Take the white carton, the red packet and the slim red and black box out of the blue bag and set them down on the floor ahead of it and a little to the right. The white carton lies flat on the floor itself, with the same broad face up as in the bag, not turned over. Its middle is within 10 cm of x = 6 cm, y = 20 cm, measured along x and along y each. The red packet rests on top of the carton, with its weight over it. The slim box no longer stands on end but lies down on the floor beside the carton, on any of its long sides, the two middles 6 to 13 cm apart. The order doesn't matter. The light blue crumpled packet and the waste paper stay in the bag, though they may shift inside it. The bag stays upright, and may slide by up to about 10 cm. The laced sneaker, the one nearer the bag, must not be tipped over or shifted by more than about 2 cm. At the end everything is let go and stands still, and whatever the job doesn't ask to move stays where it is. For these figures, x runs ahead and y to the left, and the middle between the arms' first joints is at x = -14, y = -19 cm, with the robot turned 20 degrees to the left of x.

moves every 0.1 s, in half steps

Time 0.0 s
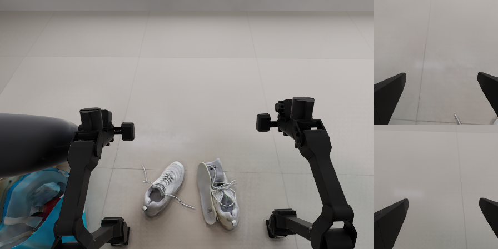C557 R584668369496565576600500505086 L430670360497567574600502502087

L503490484
L514466441502504498500
L524440385506508496500
L531434344506512494500
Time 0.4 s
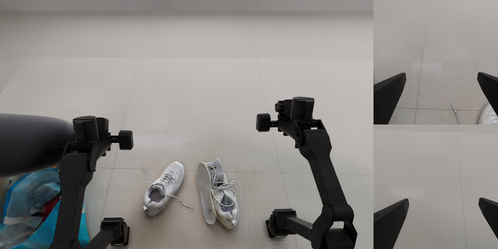C557 R584668369496565576600500505086 L432662344501565576600501499087

L528448329506512494500
L520468347506510494500
L513484399504506496500
L505496456
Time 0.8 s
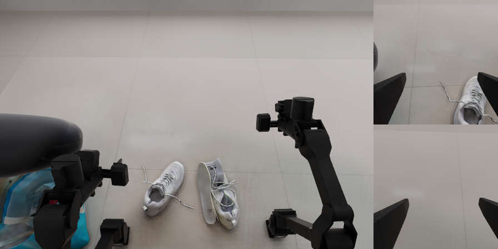C557 R584668369496565576600500505086 L436655318507561579600498492087

L501498490
hold
hold
hold
L498500500
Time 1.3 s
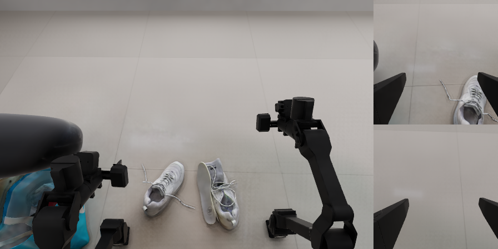C557 R584668369496565576600500505086 L436655317507561579600498493087

L488500499500492500500
L474502500500484502500
L460502499498478504500
L448504494496472504500
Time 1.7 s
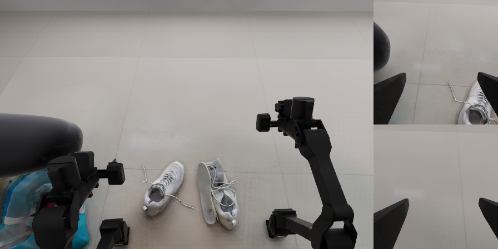C557 R584668369496565576600500505086 L430655317497562579600499505087

L441504490496468504500
L433504485496464504500
L427504479494460504500
L426504471494456504500
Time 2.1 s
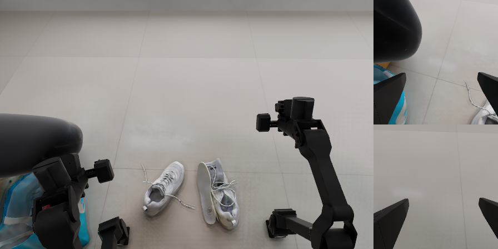C557 R584668369496565576600500505086 L417656314475564573595502531087

L426504463494454502500
L427506453492452501500
L430506445492450501500
L438506442492452501500
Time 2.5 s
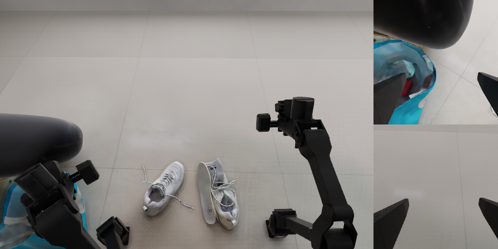C557 R584668369496565576600500505086 L403657304452567557579505560087

L444504438492452499500
L452504435492456499500
L462504435494458498500
L470504438494460498500
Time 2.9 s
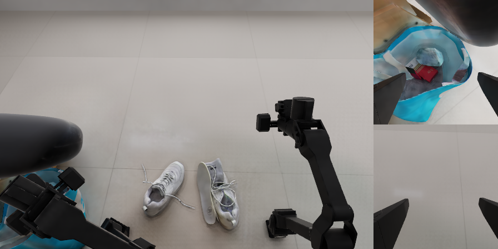C557 R584668369496565576600500505086 L395658292439569538560509579087

L476504444494464498500
L481502451496470498500
L489502459498476500500
L494502472498482500500
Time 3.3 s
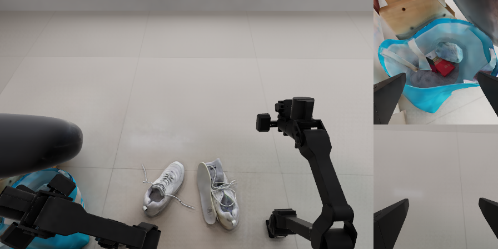C557 R584668369496565576600500505086 L391659282433571522540510591087

L497504484498490498500
L499500492
hold
hold
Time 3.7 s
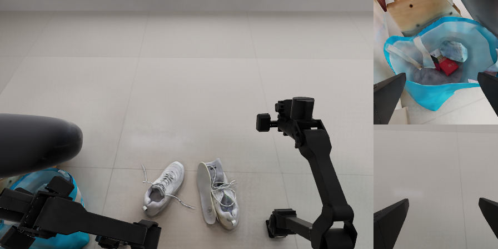C557 R584668369496565576600500505086 L391659280433572519537511592087

hold
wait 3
L492506503498502498500
L467526508493508487500
L439554512486518475500
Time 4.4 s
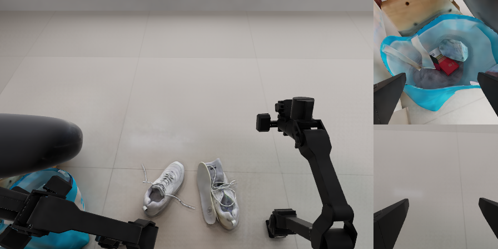C557 R584668369496565576600500505086 L387662281438576519541511590087

L421580513482524467500
L419600515485530461500
L425610511489530459500
L439608506494528464500
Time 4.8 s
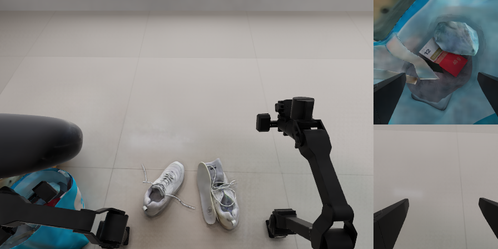C557 R584668369496565576600500505086 L370682284465592520561505579087

L460590501498524472500
L478558501499516482500
L492524499499506492500
L498506500
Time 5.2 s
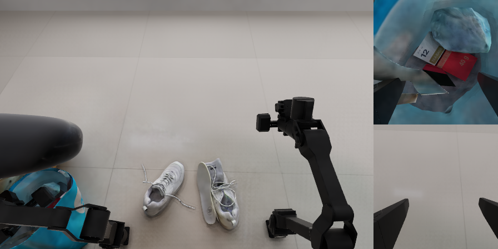C557 R584668369496565576600500505086 L366693284478595522568499573087

hold
hold
hold
L500506498496494498476
L500512498492486495476
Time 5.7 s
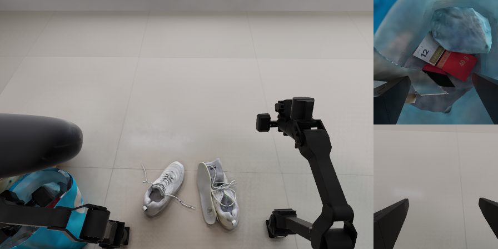C557 R584668369496565576600500505086 L366693284478595520566499575063

L502518496490484495489
L500518498492486497509
L502518498494488498500
L502510498496492498500
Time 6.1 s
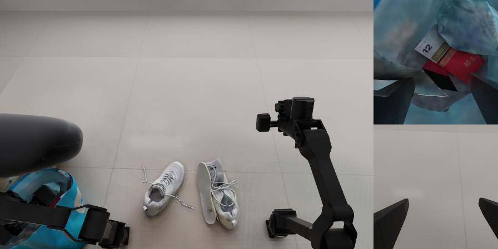C557 R584668369496565576600500505086 L366697284479597513559502581061

L502510498496494498500
L500508498496494498500
L500512500498494498500
L500512500498494498500
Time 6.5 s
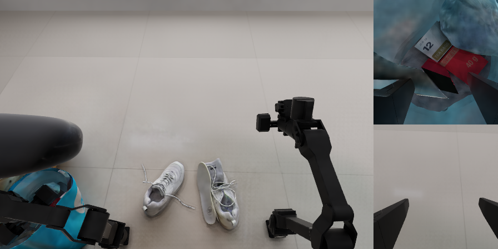C557 R584668369496565576600500505086 L366698284479597510556503583061

L500510500498494498500
L502510498
L500506498498498500500
L500506500498498500500
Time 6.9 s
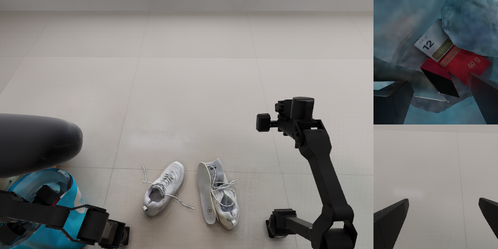C557 R584668369496565576600500505086 L367700283480598509554503584061

L500506500
L500510498498496498500
L500510500
L500510500498496500500
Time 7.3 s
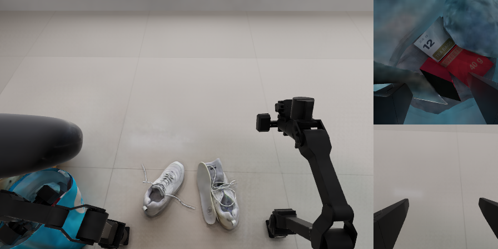C557 R584668369496565576600500505086 L367702283481598507552504585061

L502512500
L500510500498496498500
hold
hold
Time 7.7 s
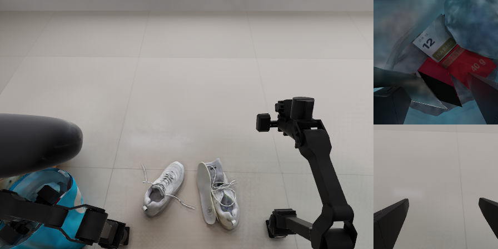C557 R584668369496565576600500505086 L367703283481598506550504586061

hold
hold
L500500500500500500495
L500500498500500500495
L502500500500500500490
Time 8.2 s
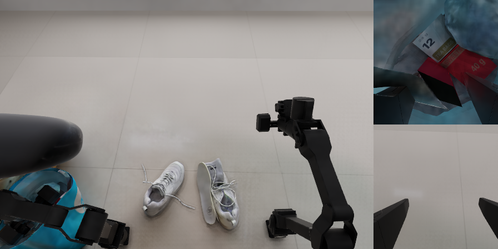C557 R584668369496565576600500505086 L367703283481598506550504586052

L500498500500500502490
L500500500500500500490
L500500500500500500490
L500500500500502500490
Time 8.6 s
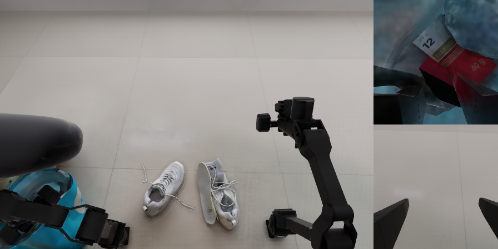C557 R584668369496565576600500505086 L367703283481598506550504586029

L500500498500500500490
L500500502500500500490
L500502500500500500490
L500500500500500500491
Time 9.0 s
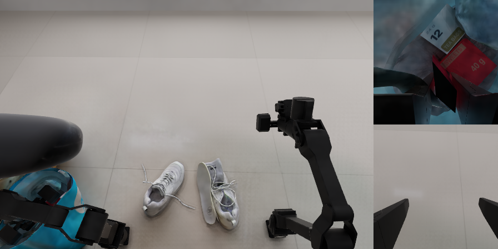C557 R584668369496565576600500505086 L367703283481598506551505586017

L500500500500500500491
L500498500500500500492
L502500500500500500493
L500498500500500502495
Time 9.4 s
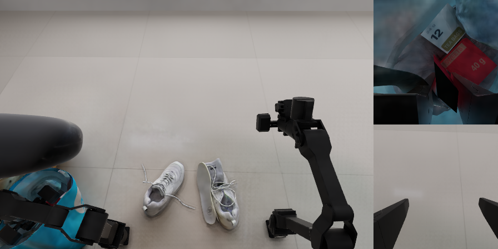C557 R584668369496565576600500505086 L367703283481598506551505586015

L500500498500500500495
L500490498502500500505
L500476502504502502500
L500470502506504506500
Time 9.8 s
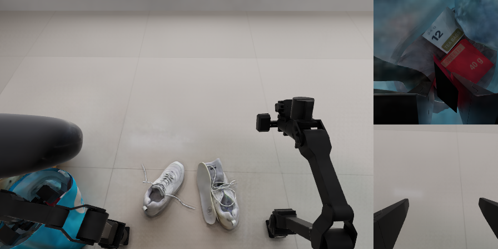C557 R584668369496565576600500505086 L367700283480598508551504586015

L500470500507506511500
L500472500511508515500
L500472500515510517500
L500470500519512519500
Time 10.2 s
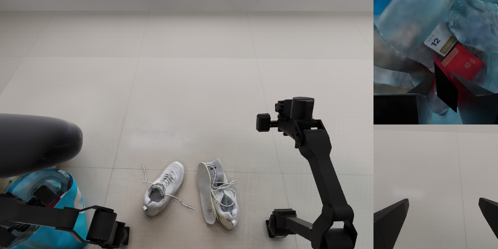C557 R584668369496565576600500505086 L367694283471594517555502583015

L502470502521514521500
L500482500513508515500
L500494500504502506500
hold
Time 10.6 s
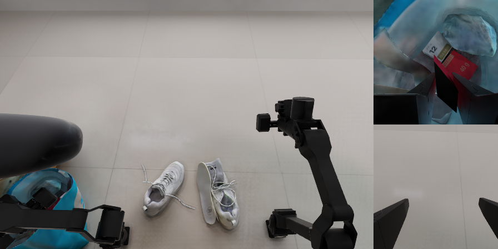C557 R584668369496565576600500505086 L367691283464590526559500580015

hold
hold
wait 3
L506476500502498504500
L530418506503490518500
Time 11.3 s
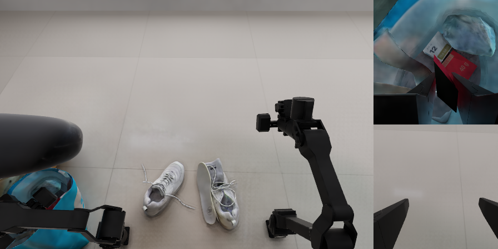C557 R584668369496565576600500505086 L367690283463589525559501581015

L566356506506482534500
L604334501511478543500
L619356492513480541500
L591410492512486527500
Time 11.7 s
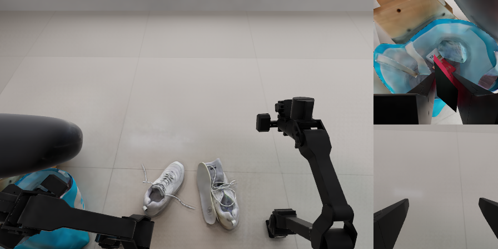C557 R584668369496565576600500505086 L385660284438575524546509588015

L540464495505494510500
L510494499
hold
hold
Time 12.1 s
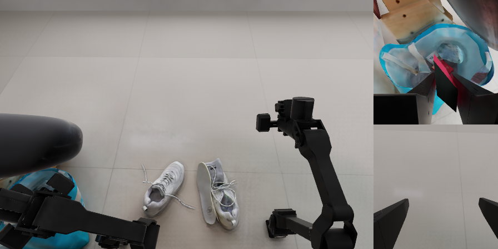C557 R584668369496565576600500505086 L391655283433570525543510590015

hold
hold
L500500502
L503502510502506500500
L506502522502514502500
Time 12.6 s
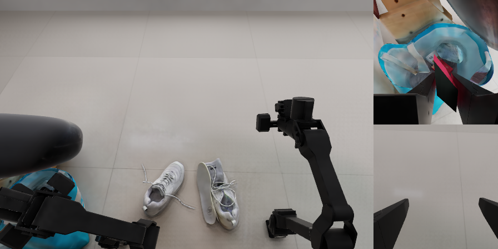C557 R584668369496565576600500505086 L391656283433570525544510589015

L512504535502522502500
L517506545502528500500
L523506550502532500500
L530508556502538500500
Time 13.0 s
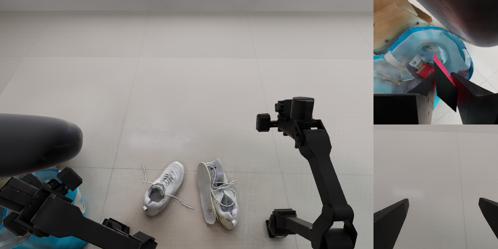C557 R584668369496565576600500505086 L394657293441570540563508577015

L538508559504540502500
L546508559504544502500
L552510558504546500500
L558510554504546500500
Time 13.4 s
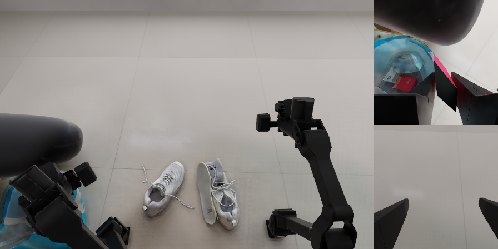C557 R584668369496565576600500505086 L402659304453569555581508559015

L565510551504546500500
L569508545504546500500
L570508539504546498500
L570510529502544498500
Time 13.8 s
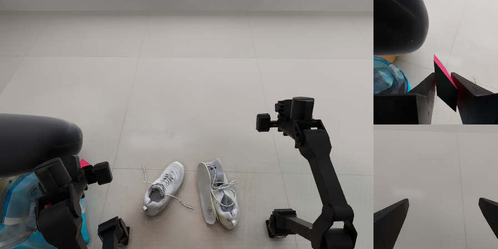C557 R584668369496565576600500505086 L417661314477567570596506526015

L567508523504540498500
L561506516504536498500
L551506510502528498500
L544506505502524500500
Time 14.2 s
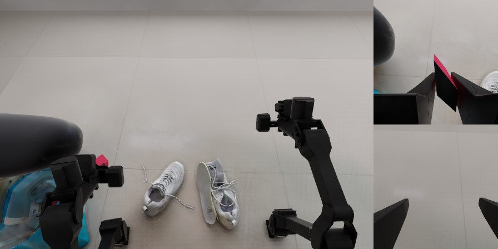C557 R584668369496565576600500505086 L429663317495566575600505502015

L534504502502518500500
L520502501500510498500
L508500501
hold
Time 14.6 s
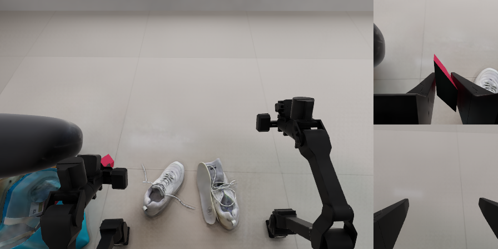C557 R584668369496565576600500505086 L432663317500566575600505496015

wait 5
L500500504
L499502518
L500504534502500500500
L500508552
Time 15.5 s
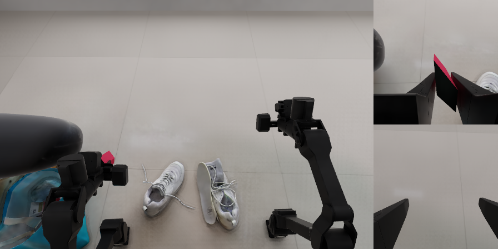C557 R584668369496565576600500505086 L432663321500564577600505496015

L501512568
L500518582502500500500
L502524592
L501532598504500498500
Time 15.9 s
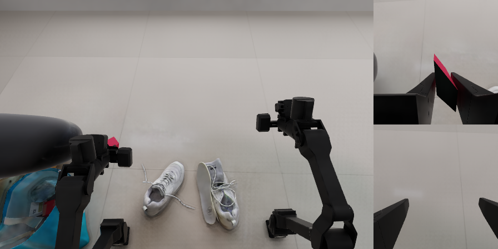C557 R584668369496565576600500505086 L432667339500564577600505496015

L503542600
L505550603504502498500
L507556603
L507568601504500498500
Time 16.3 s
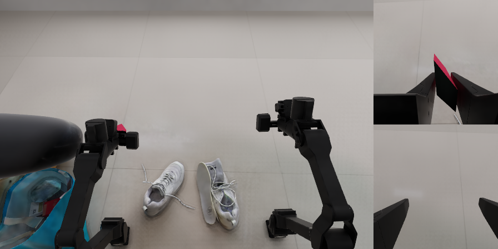C557 R584668369496565576600500505086 L433676357501563578600504495015

L510574593
L510580585504500498500
L511586575
L509586567504502498500
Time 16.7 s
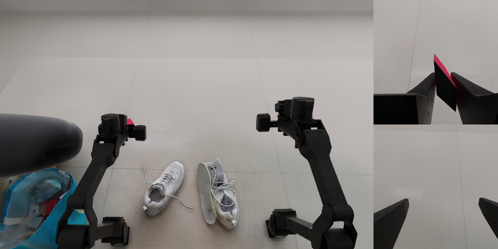C557 R584668369496565576600500505086 L436694376503560580600502495015

L510586555
L509584545
L510576537504500500500
L508572529
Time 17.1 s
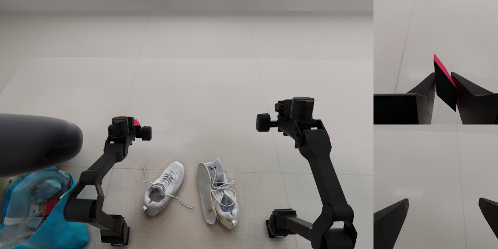C557 R584668369496565576600500505086 L438709384504559581600502494015

L509566519502500498500
L507556513
L505546508
L504534504502500500500
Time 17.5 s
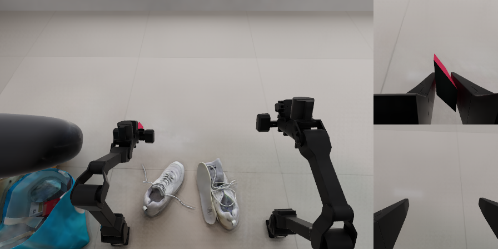C557 R584668369496565576600500505086 L439720387504558581600501494015

L502520502
L500508500
hold
hold
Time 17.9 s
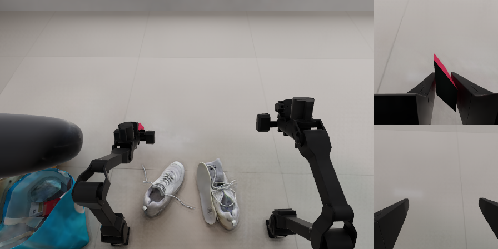C557 R584668369496565576600500505086 L439722387504557582600501494015

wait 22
L502510502
L500522500
L499522492
L499516484
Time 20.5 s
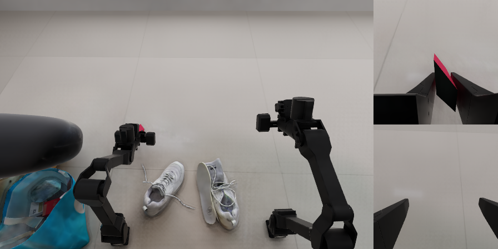C557 R584668369496565576600500505086 L439725387504557582600501494015

L499514480502500498500
L499514480
L499512486
L499512488
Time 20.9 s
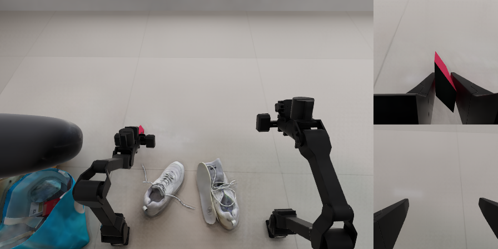C557 R584668369496565576600500505086 L439726384504554584600501494015

L499516486
L499516486500500500500
L499518488
L499518488
